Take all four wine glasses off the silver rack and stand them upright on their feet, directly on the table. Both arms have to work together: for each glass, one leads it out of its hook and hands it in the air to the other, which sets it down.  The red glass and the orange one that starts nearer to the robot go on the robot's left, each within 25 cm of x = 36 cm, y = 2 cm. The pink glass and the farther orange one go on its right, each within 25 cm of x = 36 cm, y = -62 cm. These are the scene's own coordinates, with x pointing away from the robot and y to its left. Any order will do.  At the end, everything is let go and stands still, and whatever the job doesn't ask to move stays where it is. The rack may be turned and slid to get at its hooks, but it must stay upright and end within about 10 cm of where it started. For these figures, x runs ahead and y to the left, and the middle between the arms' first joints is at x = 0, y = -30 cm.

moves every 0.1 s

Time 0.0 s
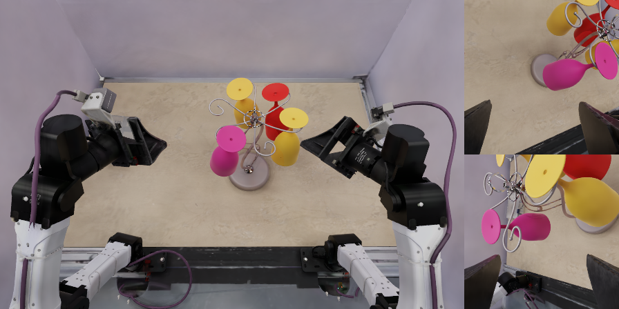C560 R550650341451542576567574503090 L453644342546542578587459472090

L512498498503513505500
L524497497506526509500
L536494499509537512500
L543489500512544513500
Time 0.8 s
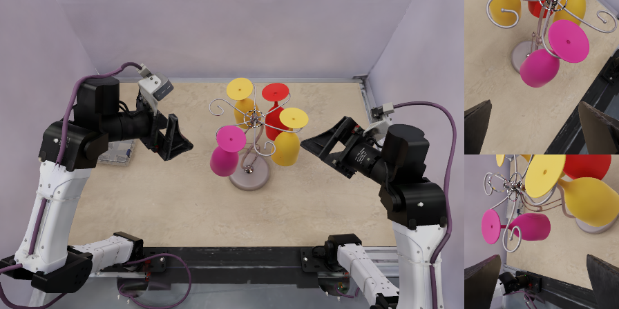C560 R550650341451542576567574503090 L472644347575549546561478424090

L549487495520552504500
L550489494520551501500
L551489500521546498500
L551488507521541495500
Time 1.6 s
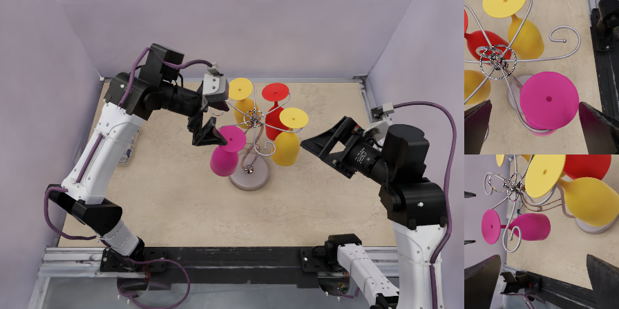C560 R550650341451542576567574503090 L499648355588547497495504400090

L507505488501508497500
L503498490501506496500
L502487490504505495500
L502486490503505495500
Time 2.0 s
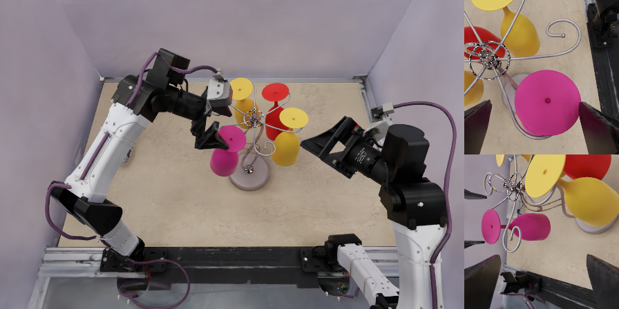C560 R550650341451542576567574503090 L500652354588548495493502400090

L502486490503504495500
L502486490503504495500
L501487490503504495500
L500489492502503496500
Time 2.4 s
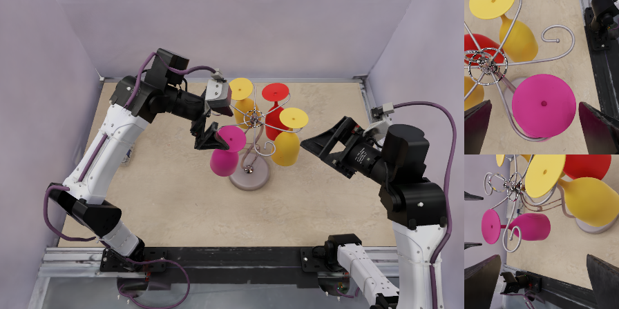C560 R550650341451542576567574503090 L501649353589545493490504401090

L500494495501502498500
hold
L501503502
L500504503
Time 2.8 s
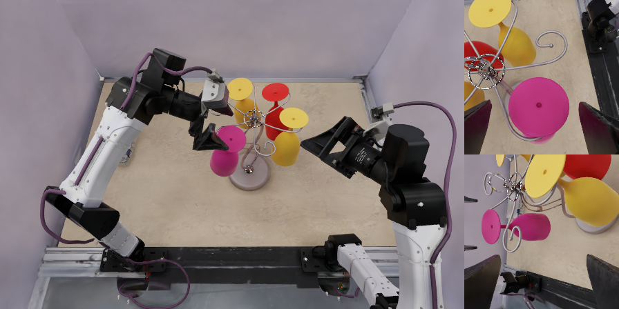C560 R550650341451542576567574503090 L501647351590543492489506401090

L500504502
L500504502
L500504502
L500503502
L500503502
L500503502
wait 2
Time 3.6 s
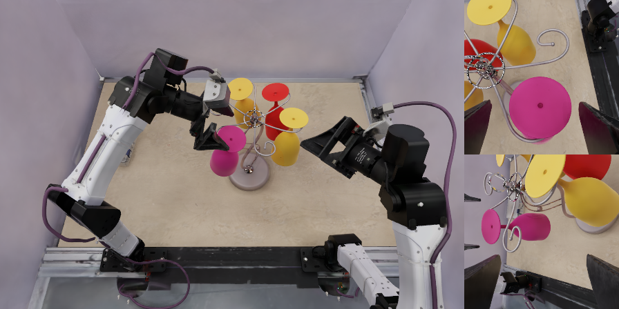C560 R550650341451542576567574503090 L501649352589544492489504401090

hold
hold
hold
hold
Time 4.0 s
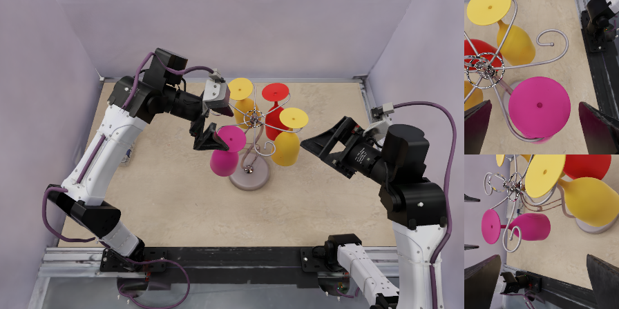C560 R550650341451542576567574503090 L501648352589544492489504401090

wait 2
L505503502503499498500
L509506503506499495500
L510513502505499496500
L508514499504499496500
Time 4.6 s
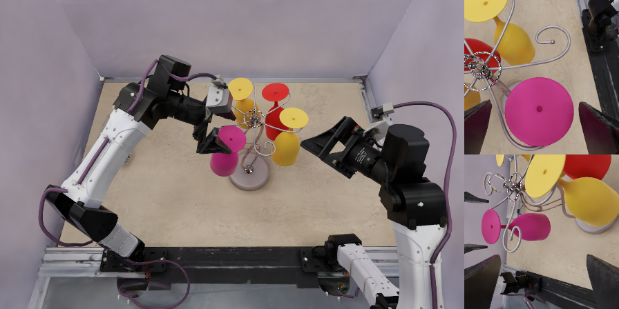C560 R550650341451542576567574503090 L502653352590543491488505401090

L506509498503499497500
L503510497502499498500
L502506498
L501503499
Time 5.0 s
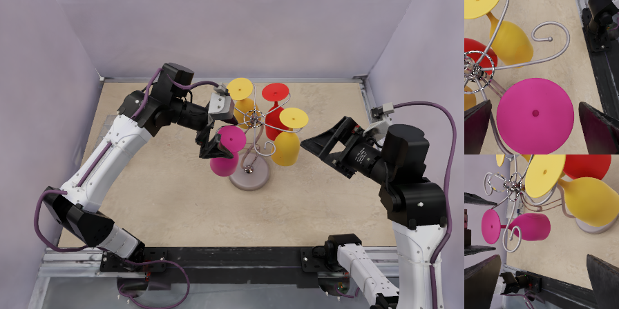C560 R550650341451542576567574503090 L504656351590543491488506401090

hold
L500498499
L500499498
L499499498
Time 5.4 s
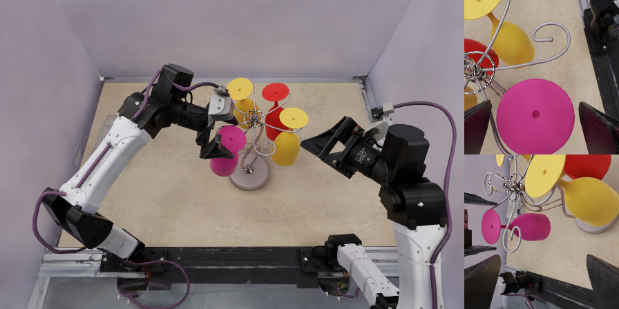C560 R550650341451542576567574503090 L504656351590542492488507401090

hold
hold
hold
L500502501
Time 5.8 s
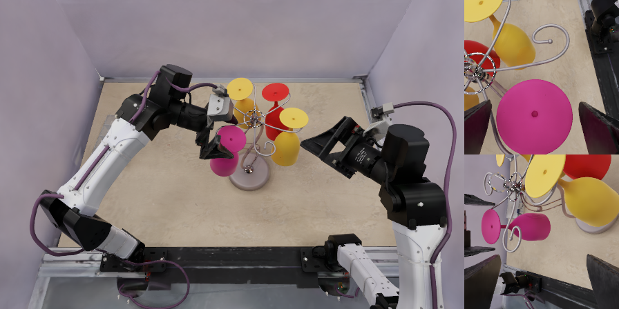C560 R550650341451542576567574503090 L504655351591541493489508401090

hold
hold
R502485514503511508460 L500501500499500501471
R505470527505523516460 L500501500499500501471
R501457534508527524462 L500501500499500501480
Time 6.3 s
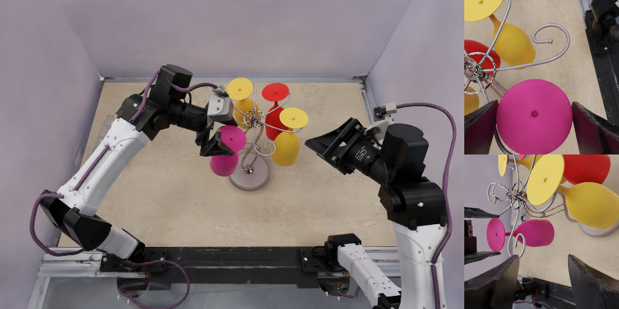C560 R550647343455539580562578497050 L504656351591541493489508401075

R497448536511528528488 L500501500499500501487
R494444535513527531492 L501495500499500500487
R492442534513526533500 L503489501499499500487
R491445532512525533500 L499488499500498499490
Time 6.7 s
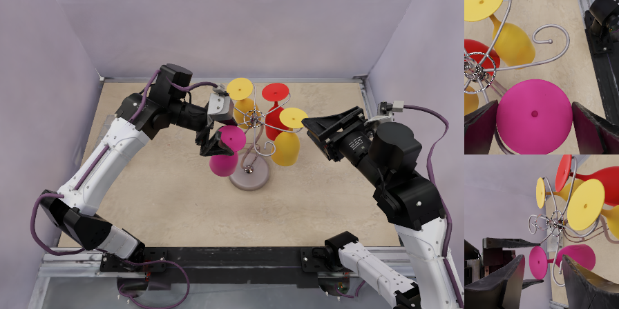C560 R544635350462522590541591494040 L504655351591542494490507401075

R491447530511524533500 L496488498500497498490
R490453525510521531500 L491492495499497499490
R490457521509518529500 L488492492500497498490
R489463515508513525500 L486493492500497498490
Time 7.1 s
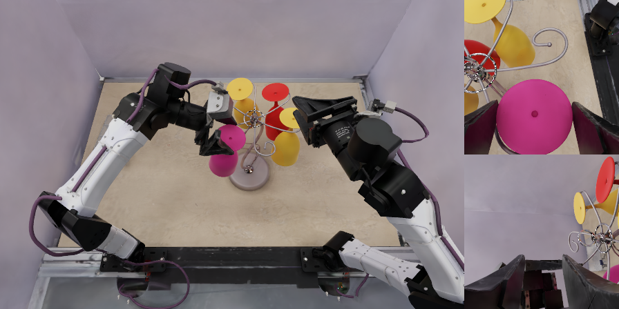C560 R537626356471509595517598496040 L503653349591541495491506401075

R486468511507509521500 L483495494499496499490
R490477514505507515500 L484494501499496499490
R495484518504507510500 L485497504499496499490
R502488515503507507500 L487499506498496499490
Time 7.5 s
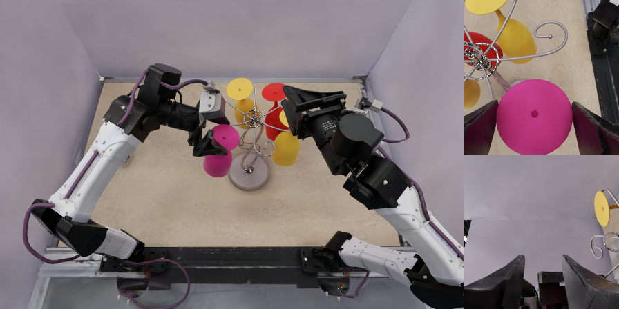C560 R532623359474505596507600497040 L499652350591541498495506400075

R505487509503505506500 L489497507499496499490
R508485502504504505500 L491497508498497499490
R509484500504503505500 L493497509498497499490
R509485499504503505500 L496496511498498499490
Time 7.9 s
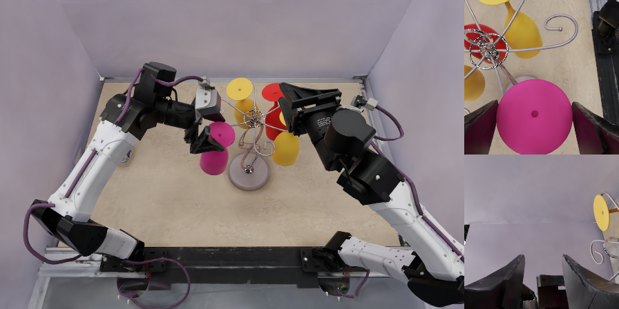C560 R530624362476505597506600496040 L496653353591542502500505400075

R508485499504503505500 L500495514498498498490
R507486499503502504500 L505495514
R506489499503502503500 L507495513
R503493499 L509493511499500498490
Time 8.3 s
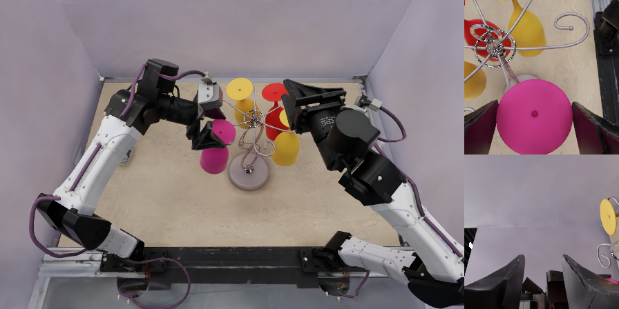C560 R532622362478502598503600498040 L497654356590543502501501400075

R501495499 L512491510
R500497499 L513492506500502498490
R499499499 L512494503
R499499499 L510494501501502498490
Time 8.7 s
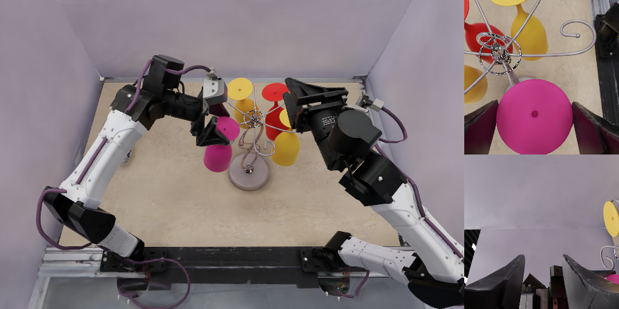C560 R533621362479501598502600499040 L500654357590543500501499400075

R498500499 L507493501
R499499499 L504492503
R498501499 L503492504502501498490
L503492504502501498490
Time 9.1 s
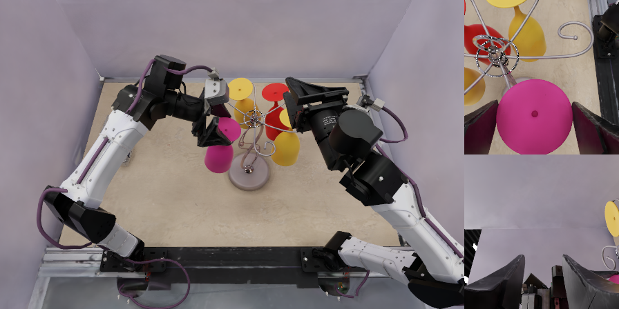C560 R533620362479501598502600500040 L501654357591542500500499400075

R499502499 L503493503
R499502500 L502495502
L501497500
L501497500
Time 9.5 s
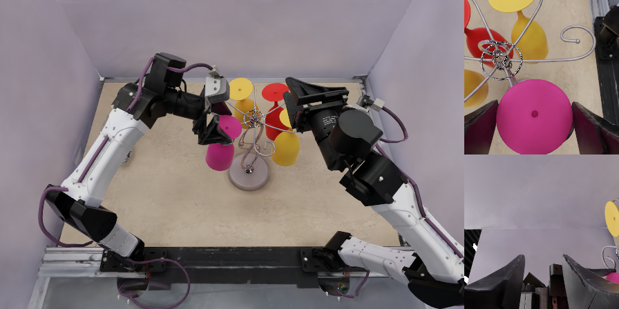C560 R533620362479501598502600500040 L501653358591542500500500400075

L501498500
L501498500
L501498499
L501499499
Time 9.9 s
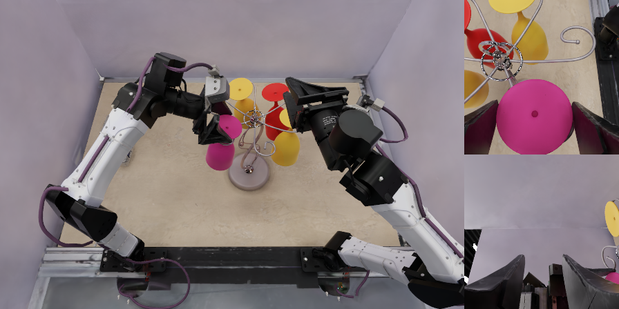C560 R533620362479501598502600500040 L501652358591542500500500400075

hold
hold
hold
hold
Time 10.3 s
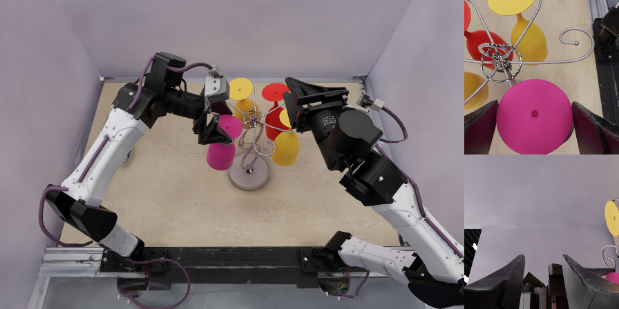C560 R533620362479501598502600500040 L501652358591541499500500400075

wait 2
L503504501494498501490
L507507502489496501490
L512508502487497502490
L517507500487498502490
L518502494490501502490
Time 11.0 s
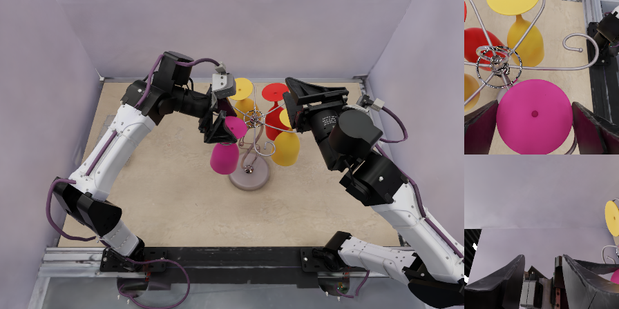C560 R533620362479501598502600500040 L505654358591542496501490401075

L517500488492502501490
L512496481495503501490
L508495477495503501490
L502494474496503501490
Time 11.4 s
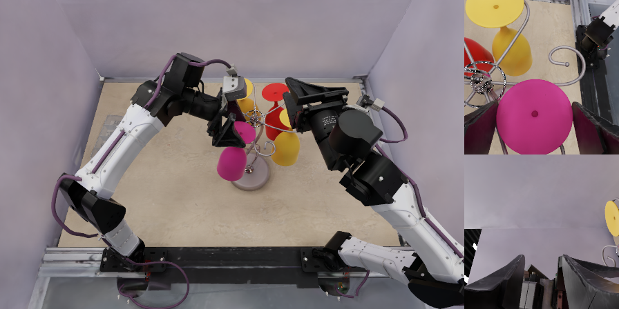C560 R533620362479501598502600500040 L510654354590542490496486401075

L497492472497503501490
L491492469497502500490
L488491466497502500490
L488491466495500500490
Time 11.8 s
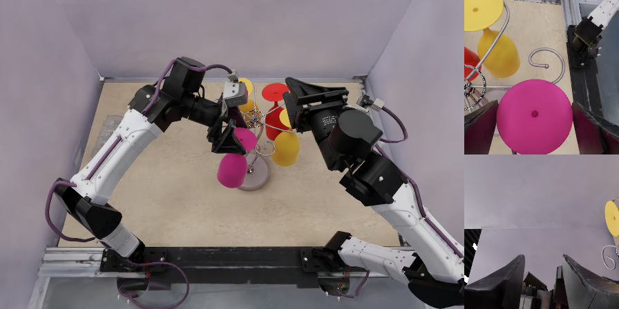C560 R533620362479501598502600500040 L510652348590541488494485401075

L491491471494498500490
L489490472489492500490
L486487474486487499490
L478472481486479496490
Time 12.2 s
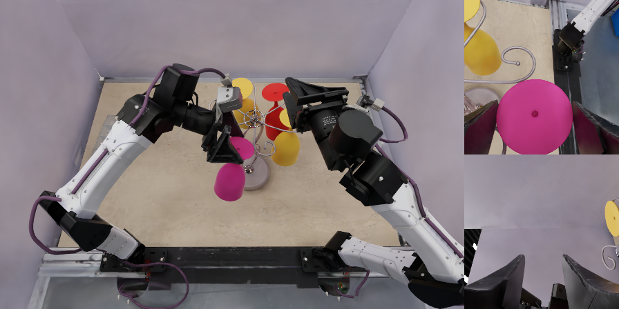C560 R533620362479501598502600500040 L508649340591539487496477403075

L473456489487472493490
L470444498488467489490
L470441505488465487490
L470443514488463485490
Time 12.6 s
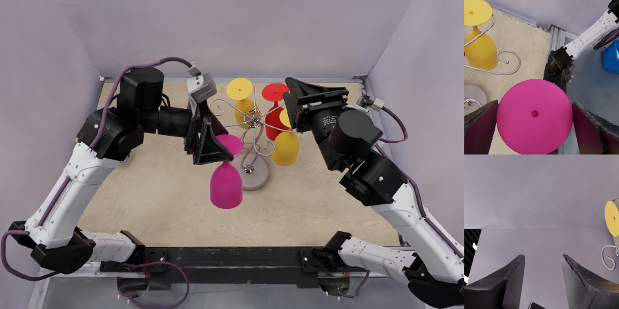C560 R533620362479501598502600500040 L499633335596529508518465408075

L471442518488463483490
L471447521489463481490
L469451524489463480490
L468458529489463479490
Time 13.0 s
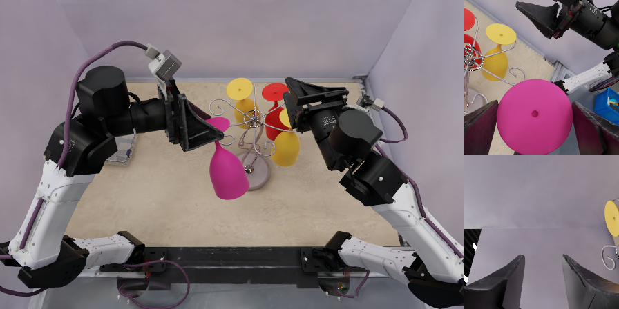C560 R533620362479501598502600500040 L492619338593516534537452421075

L467464534489463478490
L466469539490462478490
L466474543490462477490
L466480547490462476490
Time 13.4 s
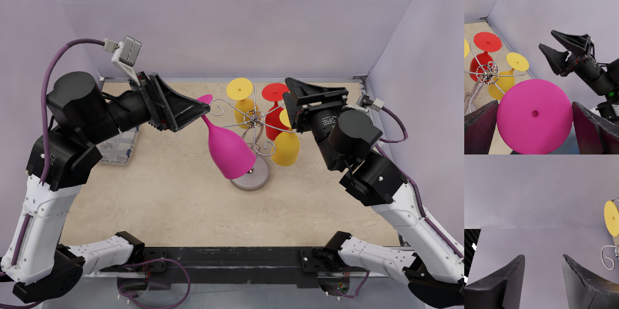C560 R533621362479501598502600500040 L485610345581505559548437439075

L466482550490461475490
L469485551491462474490
L470485551492463473490
L472491552492464472490
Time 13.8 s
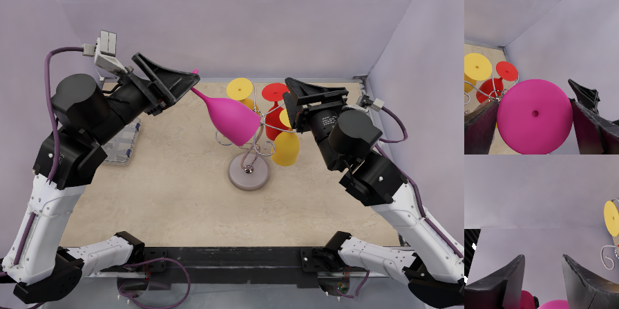C560 R533621362479501598502600500040 L478608357559498580549422462075

L473495552492465472490
L476500552493466471490
L478504552493466471490
L484506546493468470490
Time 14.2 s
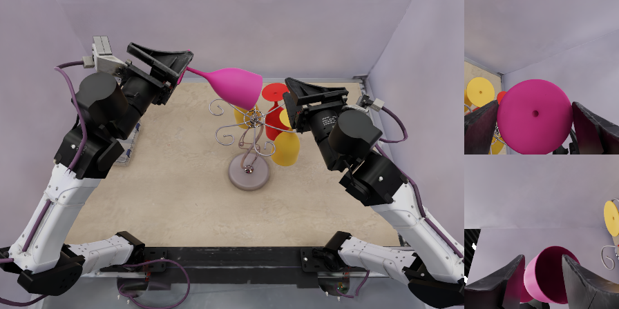C560 R533621362479501598502600500040 L475610369538496592540411480075

L489504539494469469490
L503507529495474469490
L515512522495478471490
L527518513495483475490
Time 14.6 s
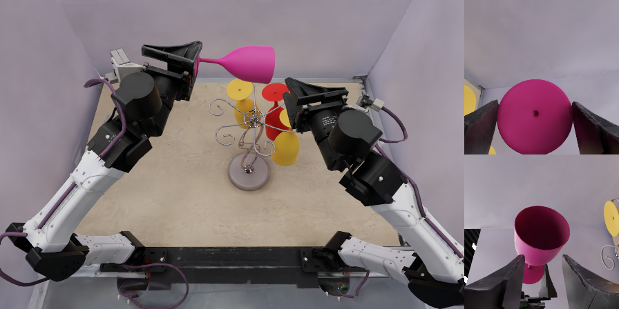C560 R533621362479501598502600500040 L483614378519497598517402494075

L534521508495486479490
L530521503496490485490
L525519501497492489490
L508512503498492493490
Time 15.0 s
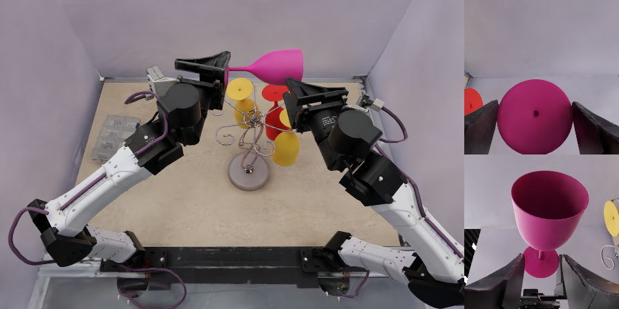C560 R533621362479501598502600500040 L497620377518501598506400500075

L496505504500491495490
L489502505500491496490
L489501504501492497490
L490502504500493498490
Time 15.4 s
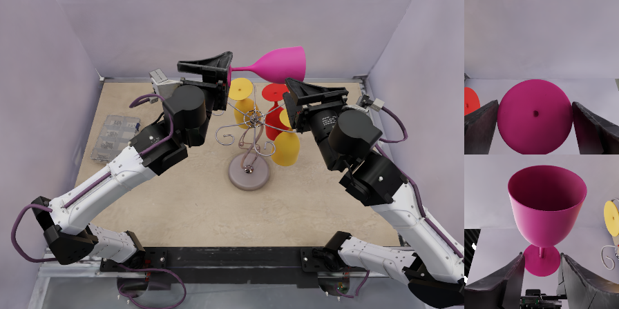C560 R533621362479501598502600499040 L498620377515500599503400500075

L490503504500494499490
L491504503500494499490
L494503502500496500490
L496501500
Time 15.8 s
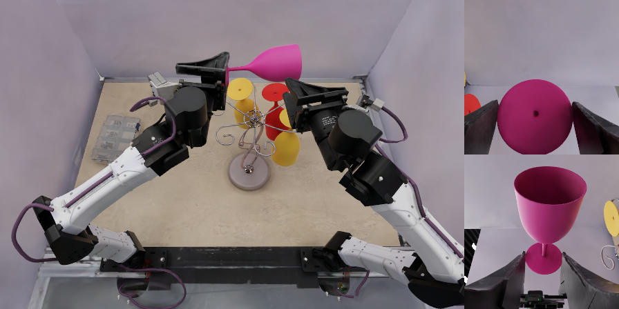C560 R533621362479501598502600499040 L496622378511501599503400500075

L497498500
L499498499
L500498499
L500499498
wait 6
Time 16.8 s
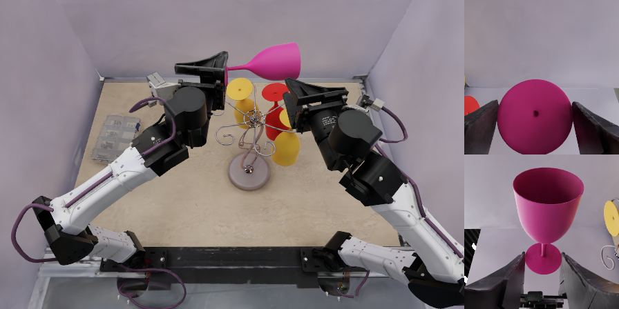C560 R533621362479501598502600499040 L496622378509500600502400500075

hold
hold
hold
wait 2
R494495501501504503500
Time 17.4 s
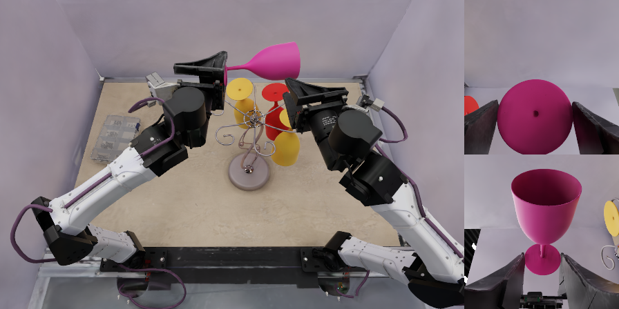C560 R533621362479501598502600499040 L495621378509500600502400500075

R488491502502508505500
R466492500502505505500
R452489498502502507500
R440489501502496506500
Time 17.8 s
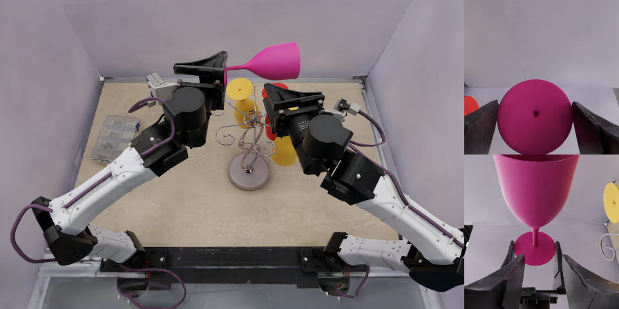C560 R518624361478503598506600498040 L495621378509500600502400500075

R435487503502493507500
R459482519503496508500
R480476532503501509500
R496474536503502509500
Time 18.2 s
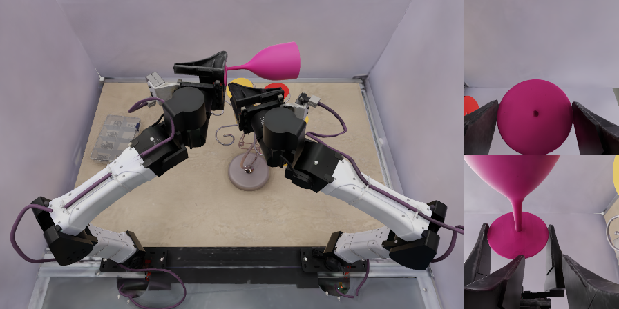C560 R503628368475506597508600496040 L495621378509500600502400500075

R502474536504503509500
R501478527503501508500
R499480522503500507500
R499480513503499507500
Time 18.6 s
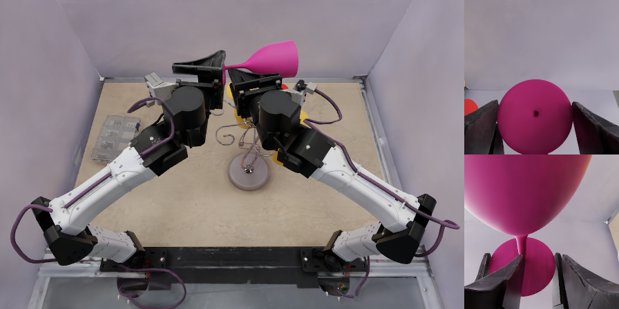C560 R502627376477505597507600496040 L494621379507500600502400500075

R503481510503500507500 L503500500
R506481508503501507500 L506500498
R506481507503502507500 L506500498499503500490
R506481507503502507500 L506501498499503500490
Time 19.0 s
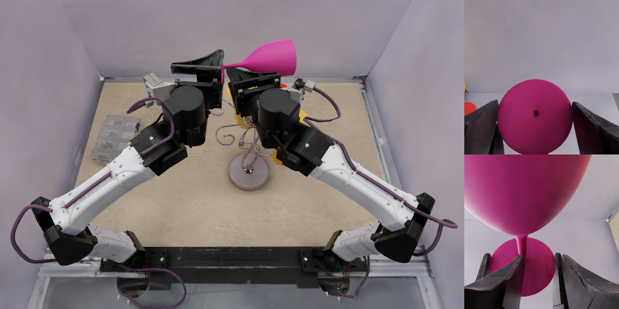C560 R502626376476505597506600496040 L493621379506500600502400500075

R506481507503502507500 L506501498499503500490
R506483507503502506500 L506500498
R502490501502500504500
R498494497 L494498504500497499490
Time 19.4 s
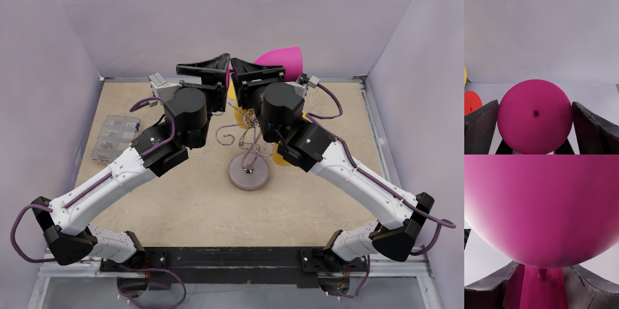C560 R504623379479502598501600499040 L497622377512501599503400501075

R498497496 L493497504501496499490
R498499496 L494496503501497499490
R498499497 L495496502501497499490
R499499497 L496496502
R500499498 L497497502
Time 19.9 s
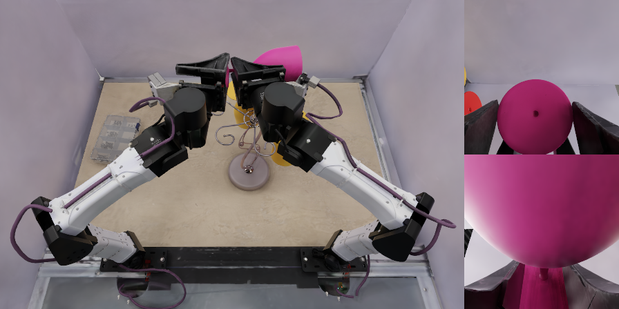C560 R504622379479501598500600499040 L496622377512501599503400501075

R500499498 L498498502
L499499502
hold
hold
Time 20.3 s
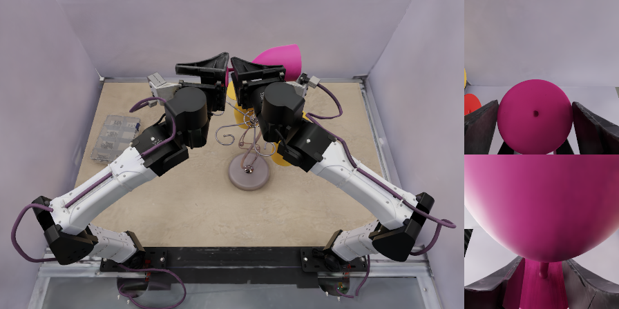C560 R504622379479501598500600499040 L496622378510501599503400501075

L499498500
L499498500
L499498500
hold
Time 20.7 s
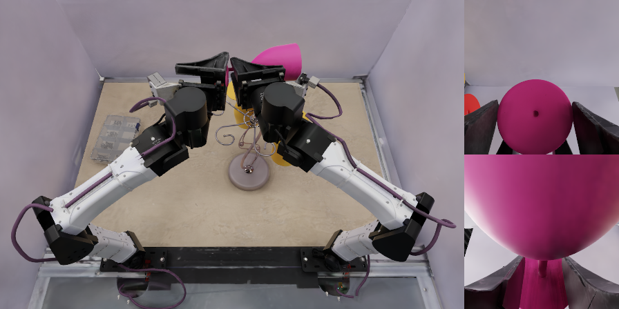C560 R504622379479501598500600499040 L496621378510501599502400500075

hold
hold
hold
hold
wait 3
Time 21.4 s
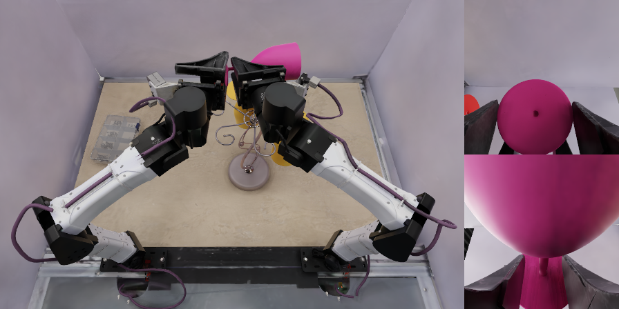C560 R504622379479501598500600499040 L496621378510500600502400500075

hold
hold
R500502500499500499460
R500502500499500499460
R500501500500500500475
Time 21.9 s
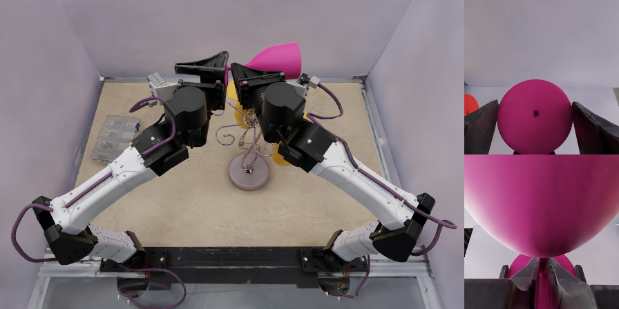C560 R504622379479501598501600499008 L496621378510500600502400500075

R500501500500500500492
R500501500500500500492
R500501500500500500492
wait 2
L500500500500500501515
L500500500500500500515
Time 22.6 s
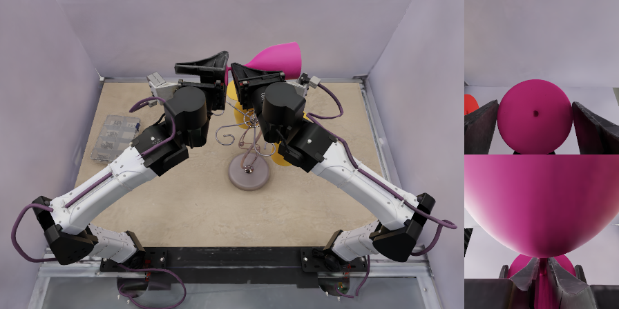C560 R504622379479501598501600499009 L496621378510500600501400500082

L500501500500500501514
hold
hold
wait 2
R504498501504495496492 L501502494500503505500
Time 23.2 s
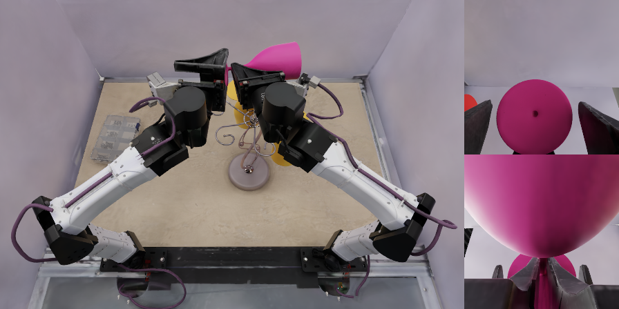C560 R504622379478501598501600499009 L496621378510500600502400500089

R509495502507489492492 L502502487501506510500
R526499513512490486492 L502502488501505510500
R543500525515493483492 L503505490500504508500
R555509535517497478492 L519518493501517526500
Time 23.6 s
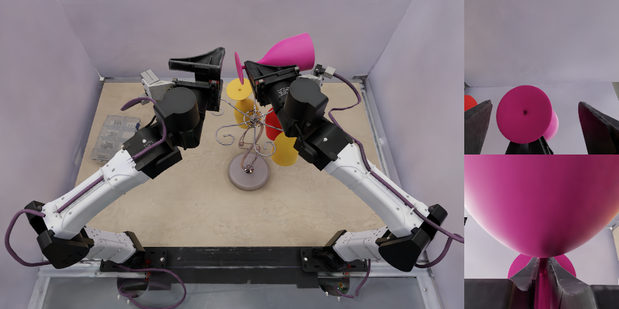C560 R515623383473497596512599506009 L494618375512498599507400497089

R556513539518497476492 L535532496502530546500
R555516538520496473492 L538536500505536555500
R555518537521496472492 L532534504507536556500
R553525532521495470492 L528531506509536552500
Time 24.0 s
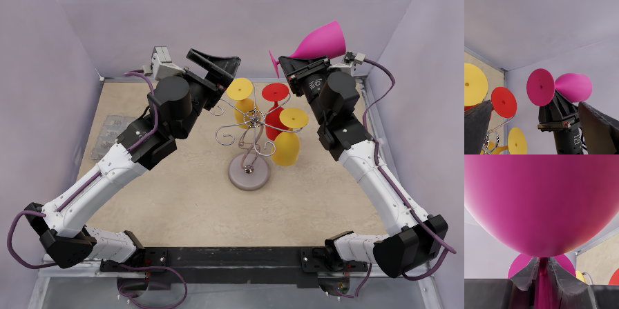C560 R537632397474493596536592516009 L499623377537503593545412485089

R551530530521495469492 L526531506510536549500
R545543527519494468492 L523534506511537548500
R540554526517494467492 L520535505512537546500
R535564524515493466492 L517535505514538544500
